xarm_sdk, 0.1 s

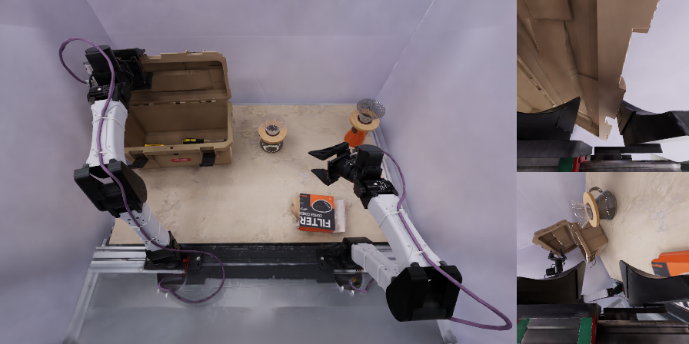R 296 -190 191, 74 45 -51, -44 -26 -86, 70. L 564 386 375, 95 13 -30, 30 4 95, 68. Camera -110 11 854, 48 -1 -88, 0 -100 1
right.set_servo_cartesian([295.7, -190.0, 190.5, -120.4, 0.4, -58.9])
right.set_gripper_position(679)
left.set_servo_cartesian([564.4, 386.4, 375.4, 107.3, -0.2, 97.8])
left.set_gripper_position(661)

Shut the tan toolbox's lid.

right.set_gripper_position(685)
left.set_servo_cartesian([558.7, 380.7, 367.9, 106.3, 0.1, 97.8])
left.set_gripper_position(643)
